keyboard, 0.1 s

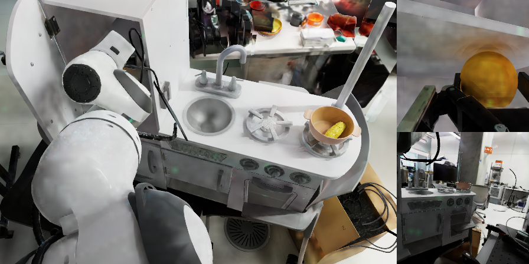R -233 590 697, -8 55 83, -100 0 -9, 72. Camera 1047, 0 80 60, 100 0 0

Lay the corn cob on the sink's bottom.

> d1
